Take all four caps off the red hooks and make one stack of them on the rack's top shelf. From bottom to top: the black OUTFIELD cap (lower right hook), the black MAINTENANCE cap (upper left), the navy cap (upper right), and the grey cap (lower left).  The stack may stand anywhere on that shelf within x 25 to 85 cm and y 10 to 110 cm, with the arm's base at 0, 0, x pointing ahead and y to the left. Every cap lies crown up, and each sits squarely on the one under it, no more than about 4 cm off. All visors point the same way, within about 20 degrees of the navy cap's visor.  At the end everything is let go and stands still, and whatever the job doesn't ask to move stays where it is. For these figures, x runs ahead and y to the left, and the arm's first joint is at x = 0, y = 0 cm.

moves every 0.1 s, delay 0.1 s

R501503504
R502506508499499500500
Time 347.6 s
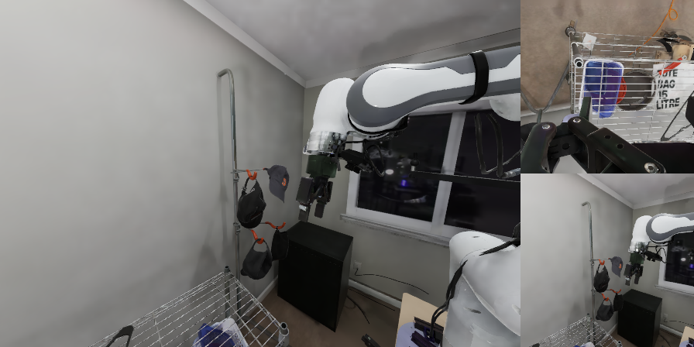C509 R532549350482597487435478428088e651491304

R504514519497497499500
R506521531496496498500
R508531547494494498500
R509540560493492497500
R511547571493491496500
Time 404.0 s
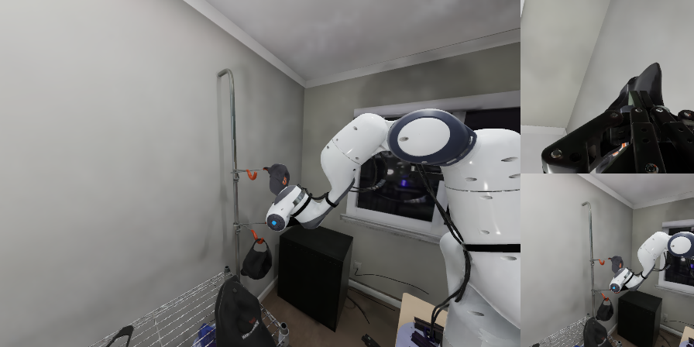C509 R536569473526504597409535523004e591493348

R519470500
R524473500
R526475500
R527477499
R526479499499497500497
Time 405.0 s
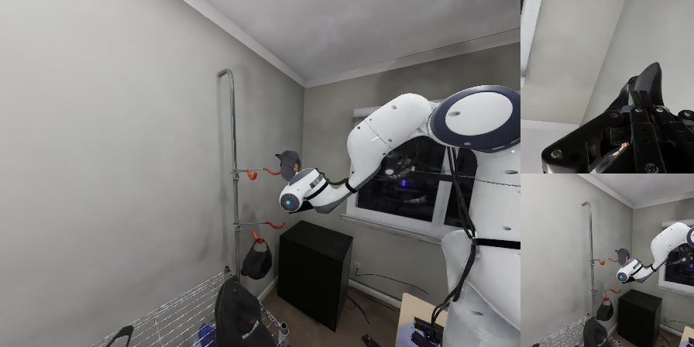C509 R552550472529503596410535526004e609486341

R526493465497505501497
R515500448495514503497
R503507433494521504497
R491513422494523503497
R484516420493523502497
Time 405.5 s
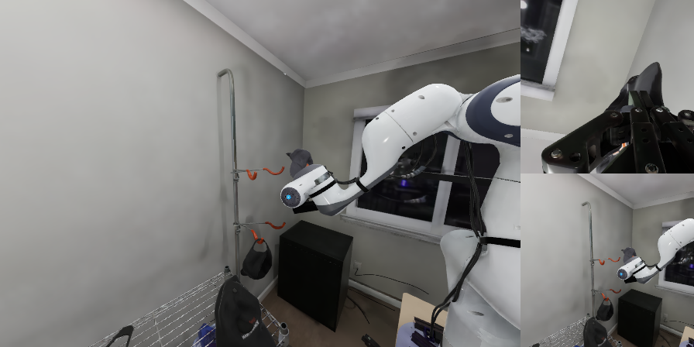C509 R560549456544510589414532539004e616484336

R479519426493516497497
R475522433492511493497
R471526439491501487497
R468530441490493483497
R465531442490486480497
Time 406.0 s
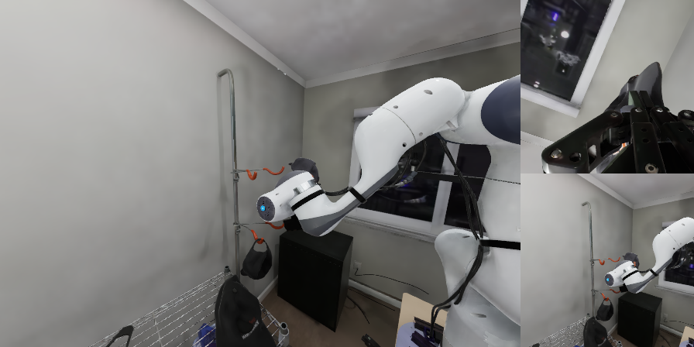C509 R553557425558516580423543547004e609485333

R466533440489482478497
R467534439490481478497
R468534439491481478497
R466533440493483479497
R464533440494485480497
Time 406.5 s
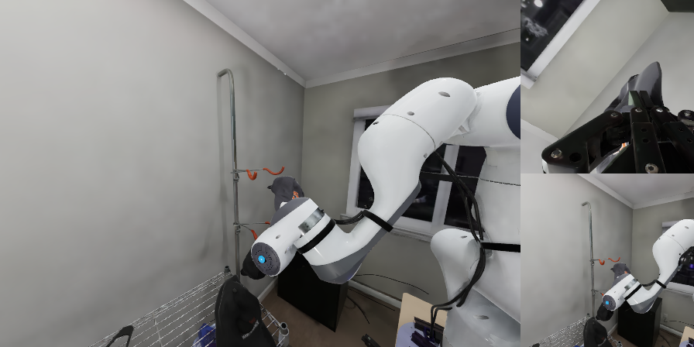C509 R540570400543515589430568522004e603486328

R461533441497488482497
R459534441499490483497
R454534442502492485497
R451535442504495486497
R448536442506497488497
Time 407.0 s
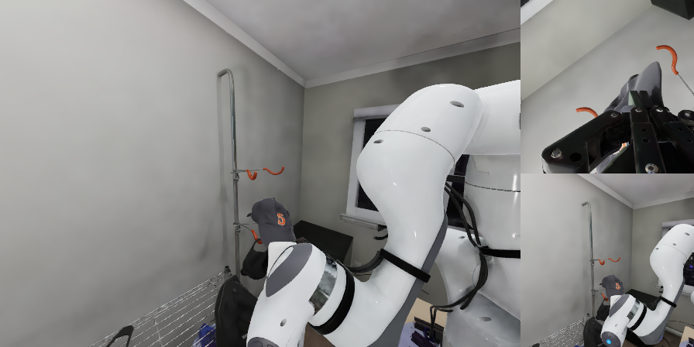C509 R528581376529510595445583508004e591491323

R446537441508499489497
R446537442509500491497
R447538442510501492497
R453535450509502493497
R458531457508502494497
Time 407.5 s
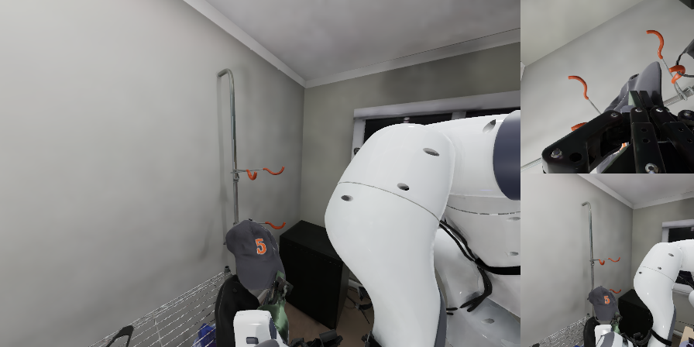C509 R512592353524498597456589513004e570505314

R467524470506502496497
R473516481505502498497
R480509492504502500497
R485504499503501501497
R488502502503501502497
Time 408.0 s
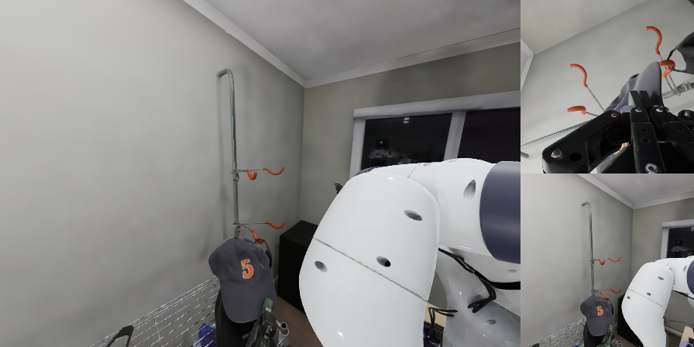C509 R505599342525492596462591518004e559519307

R490501503503500502497
R491501504503500502497
R492502504503500502497
R492502503503499502497
R493501502
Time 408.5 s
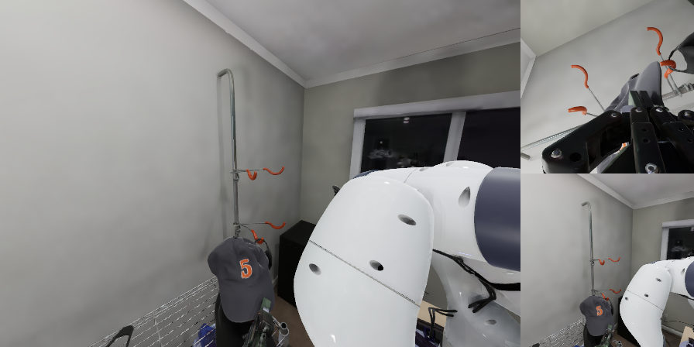C509 R504599342527491596462591519004e558521307

R495500500
R498499499
hold
hold
hold
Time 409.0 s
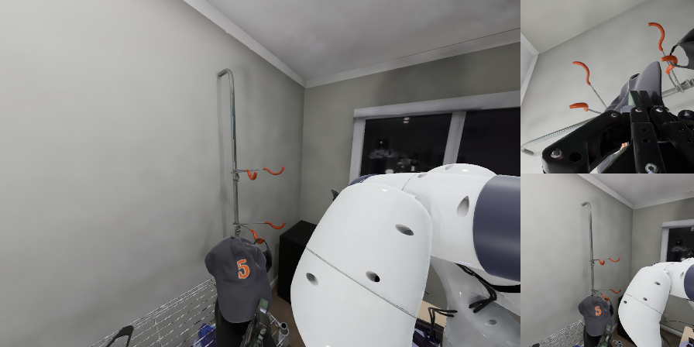C509 R502599342525489596461590520004e557522306

R501499502
R501500502
hold
hold
hold
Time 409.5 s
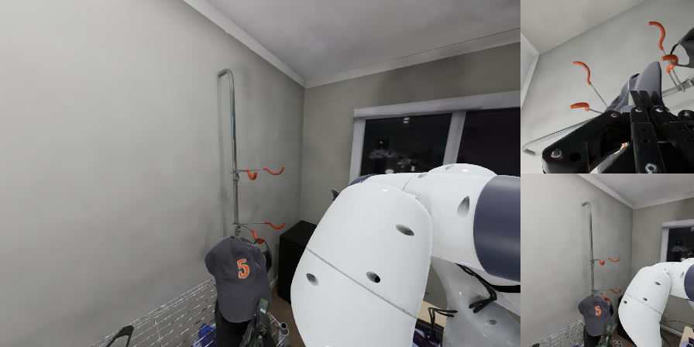C509 R502599342525489596460590521004e557523306

R501505501498500500497
R501510501
R500525501497499500497
R500539500495498500497
R500552500495498500497
R500555500496499500497
R500546500497500500497
R498541500497501501497
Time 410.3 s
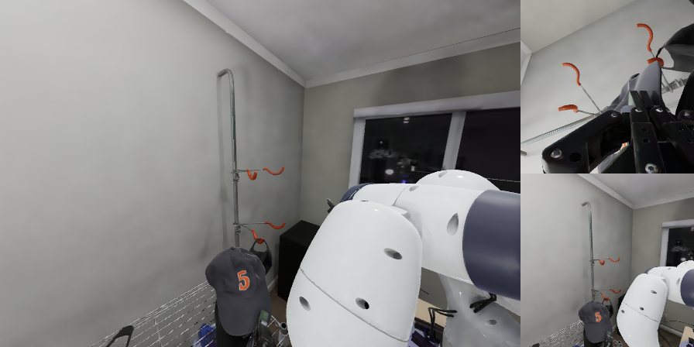C509 R503610343523491597460590518004e555527306

R496535499497501501497
R496531499497501501497
R496526499497501501497
R497523498497501501497
R497521498497501501497
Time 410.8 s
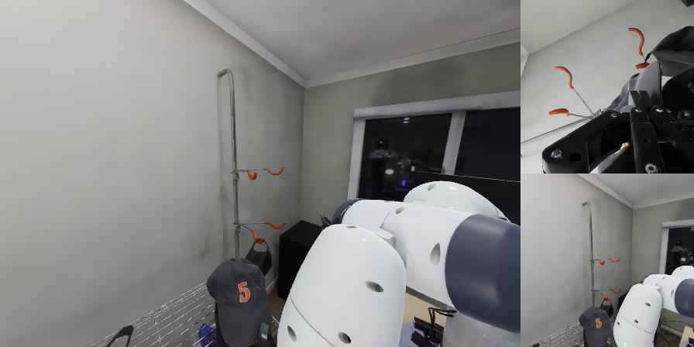C509 R503619343523491597460590518004e552533305

R497521498497501501497
R497519498497501501497
R498519498
R498519498
R499519498
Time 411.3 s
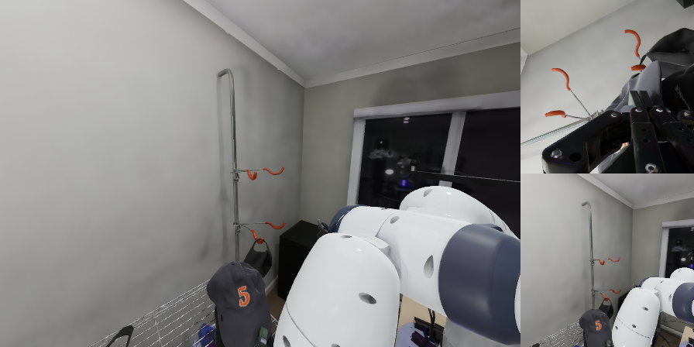C509 R502623343523491597460590518004e551536305

R499517498
R499514498
R498512498
R498510498
R498510497
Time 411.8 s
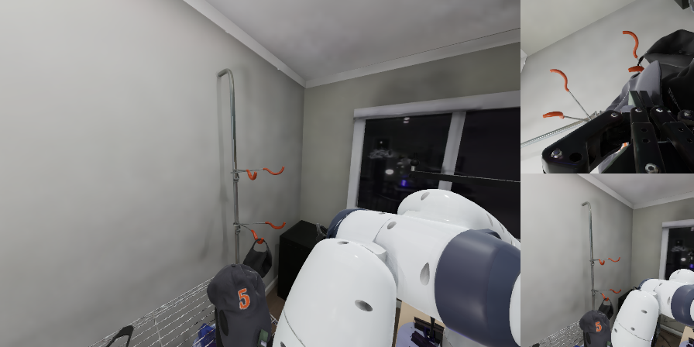C509 R502625343523491597460590518004e550538305

R500509498
R501506498
R502504498
R502503498
R503502498
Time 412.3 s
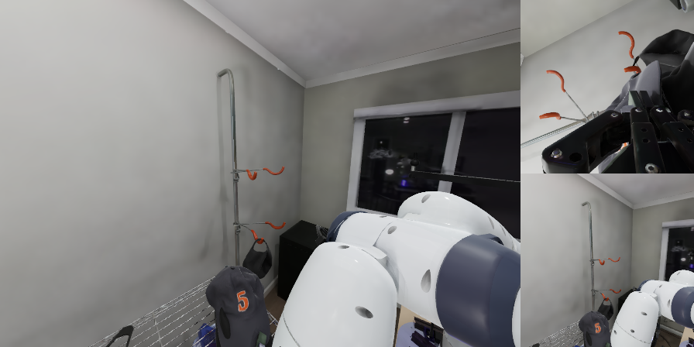C509 R501627343523493597459590517004e550539304

R503502499
R503502499
R502501499
hold
hold
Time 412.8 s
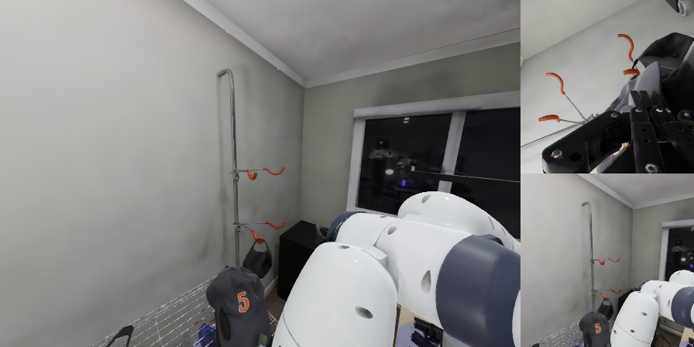C509 R502627343524493597459590516004e550539304

R501500499500499499537
R500500499500499499537
R500499500500499499535
R500498501500499499526
R500498503500500499517
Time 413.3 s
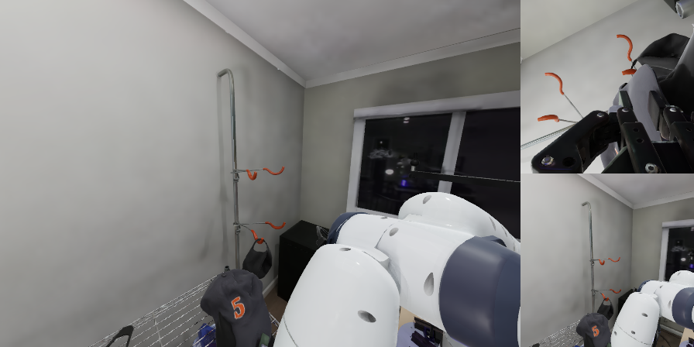C509 R502628342524494597460590516027e550539304

R500498504500500500509
R500498504
R500498504
R499497503
R499497502
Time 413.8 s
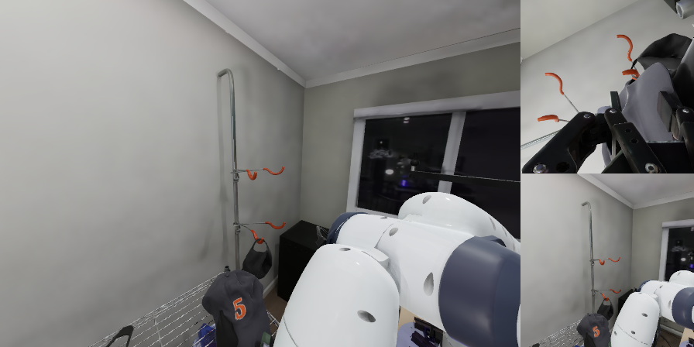C509 R502628342524494597460590516040e550539304

R499497501
R499497500
R499497500
R499498500
R499498500
hold
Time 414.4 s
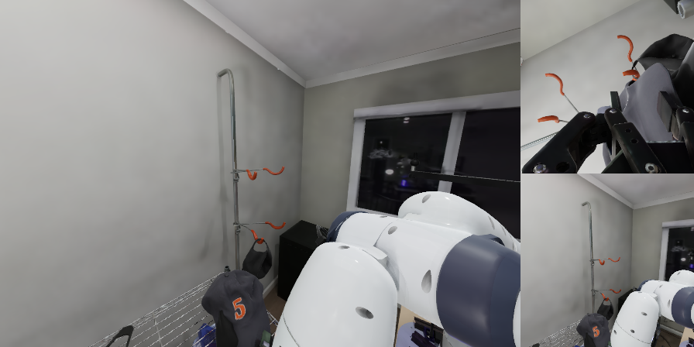C509 R502627342524494597460590516040e550539304

hold
hold
hold
hold
hold
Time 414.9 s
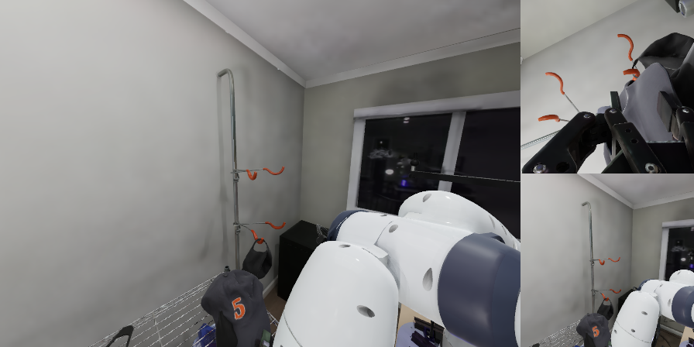C509 R502627342524494597460590516040e550538304

hold
R499501500500500500460
R499501500500500500460
R500501500500500500463
R500501500500500500472
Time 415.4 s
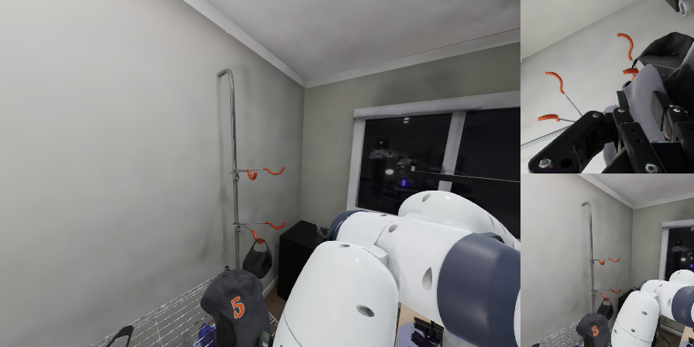C509 R502627342524494597460590516024e550538304

R500501500500500499481
R500501500500500500490
hold
hold
hold
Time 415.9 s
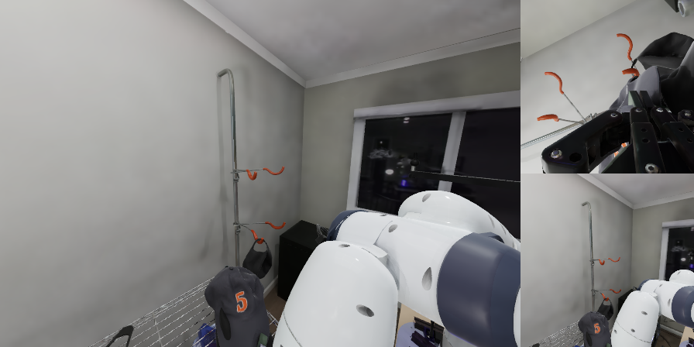C509 R502627342523494597460590515004e550538304

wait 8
R502501498
R504501496
R505501495
R507502494
R509503492
R508502491
R508502492
R507501493
R506501493
R506501493
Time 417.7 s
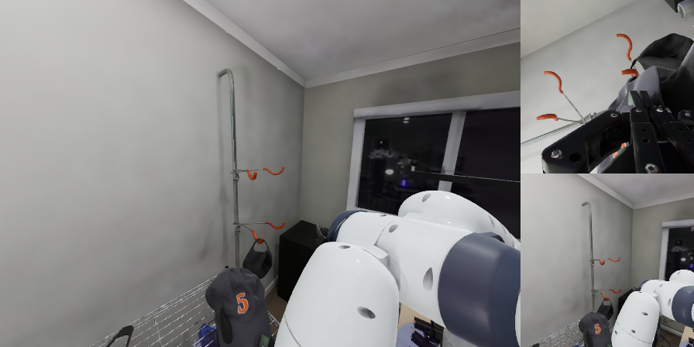C509 R503628342523494597460591515004e550538304

R506501493
R506500494
R505500495
R504499497
R503499499
R502498501
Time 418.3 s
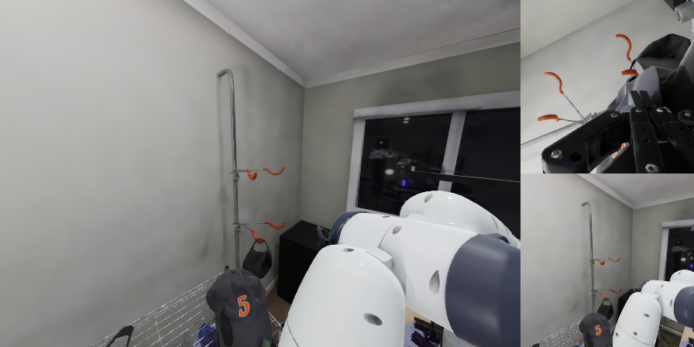C509 R504628340522494597459590515004e551538303

R501498502
R501498502
R501498502
R500498502
R499498502
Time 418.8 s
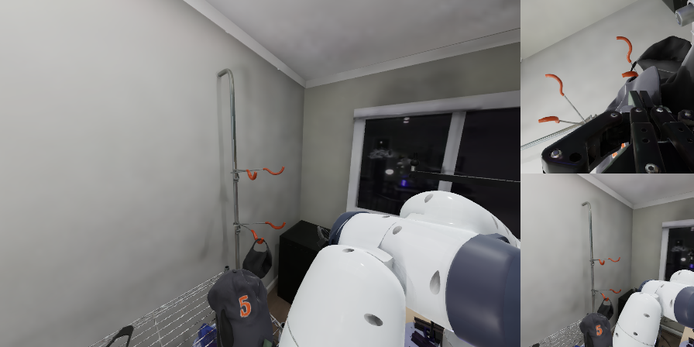C509 R505628340523494597460590515004e551538303

R498498502
R498498502
R498499502
R498499502
R498499501
R498499501
R498500500
R498500500
R498500500500500500537
R498500500500500500537
R499500500500500499535
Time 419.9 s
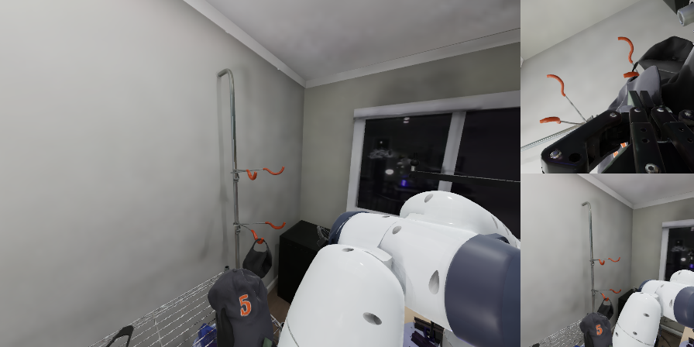C509 R504628340524494597459590516014e551538303

R499500500500499499526
R499501500500499499517
R499501500500499499508
hold
hold
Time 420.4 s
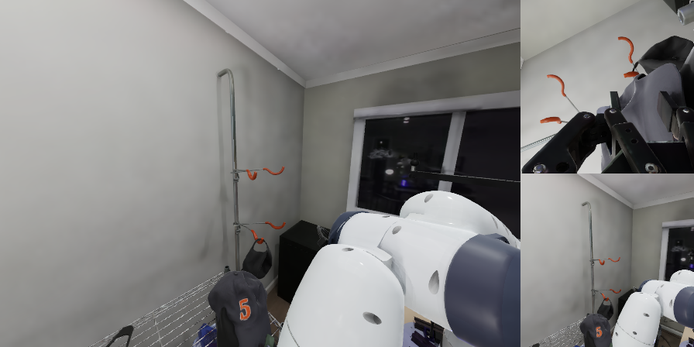C509 R504628340524494597459590516041e551538303

hold
hold
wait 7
R504502495
R507503491
R513505483
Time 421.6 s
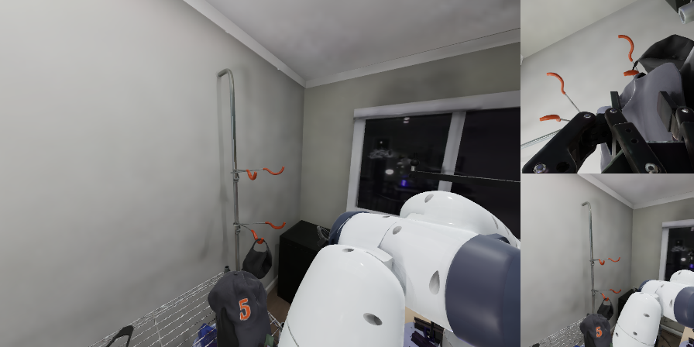C509 R504628340523493597460590516040e551538303

R519507476
R525508471
R529508469500503502500
R530502472498503502500
R529496476496504501500
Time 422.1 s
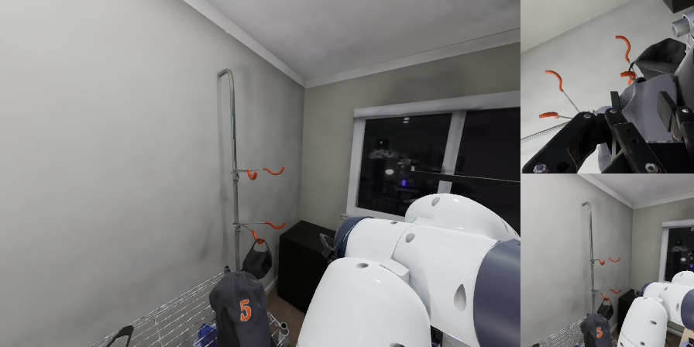C509 R509630332520494598462592514040e552538300

R522480490490504498500
R515464504485504496500
R508442519476503492500
R503429530467503489500
R503418538461502486500
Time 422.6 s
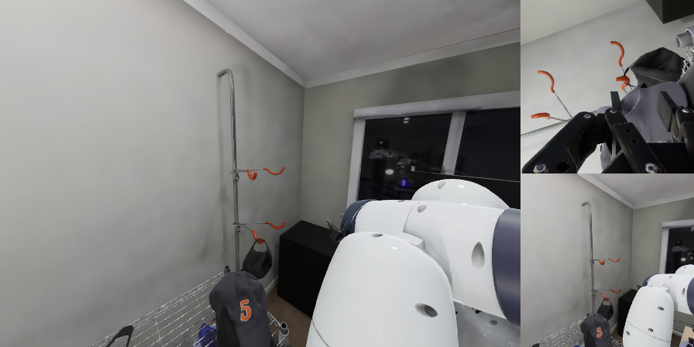C509 R511623329520504598470595503040e557527303

R505411542457501485500
R507411543456499485495
R509414543455497485495
R509424547454494487495
R509433551453491490500
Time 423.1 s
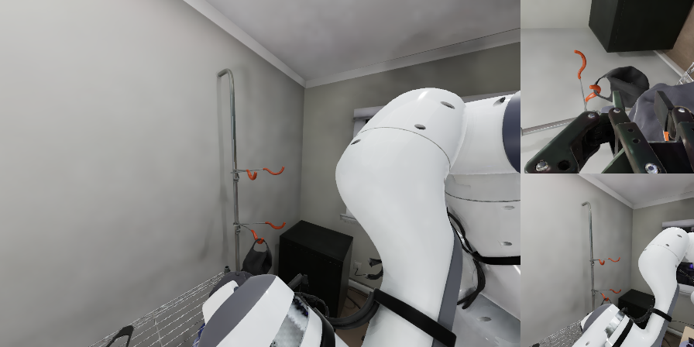C509 R508591345527546585492589455035e582496321

R508449559453488495500
R508460566453486500500
R509478571454484506500
R509491574455483511500
R510506575457482517500
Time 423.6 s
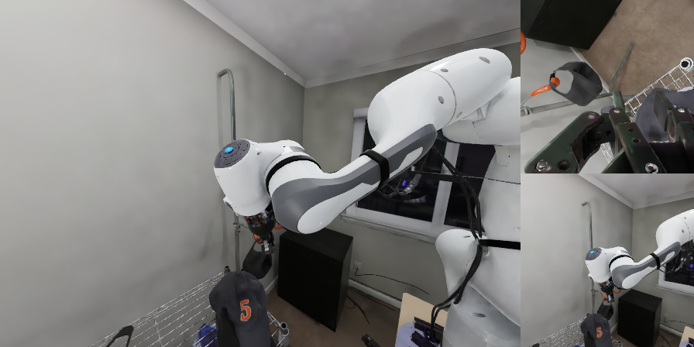C509 R509573370521584550510548413034e609485327

R509516575459482521500
R508524574462483525500
R506527572465484527500
R500519551476490521500
R496523554480492523500
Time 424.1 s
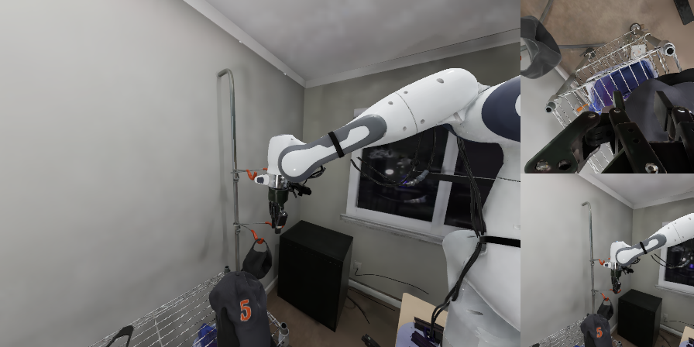C509 R515581400494600501527503404034e615484334

R492526558480492526500
R492532571480494531500
R497537586482496534500
R501543590485500537500
R501545587488503539500
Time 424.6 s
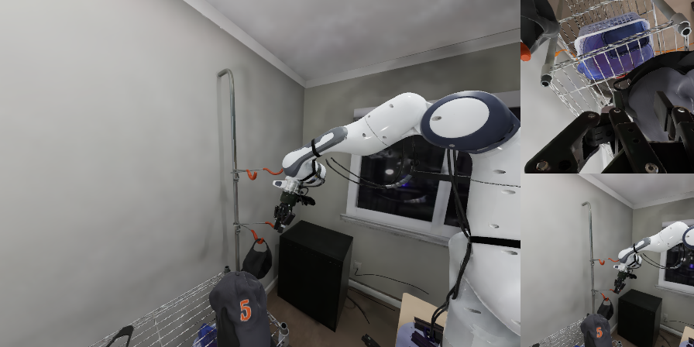C509 R519593421462589474539489408034e607488347

R500548583492507542500
R499548580495511543500
R499546574498514543500
R499544569501517542500
R498536559502516536500
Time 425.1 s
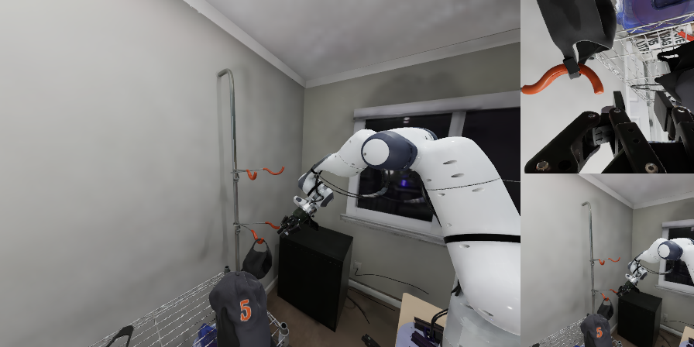C509 R523613446421555473532499405034e598502371

R498529552502514531500
R496517542502511523500
R494507535501508517500
R493499526501505511500
R492493520501504508500
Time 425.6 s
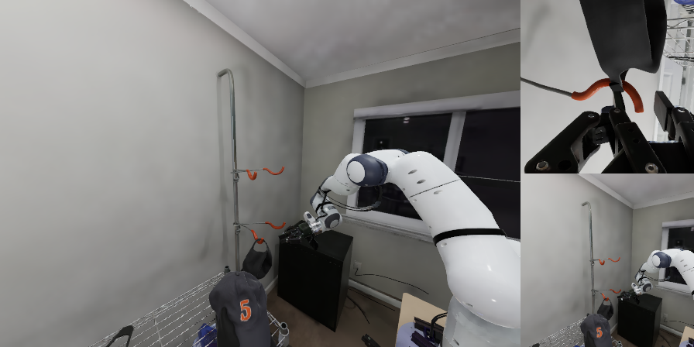C509 R525626458405529486517508402034e599517388

R493490517500503506500
R495490515500503505500
R497491514500503504500
R498493514499503504500
R499495511499502503500
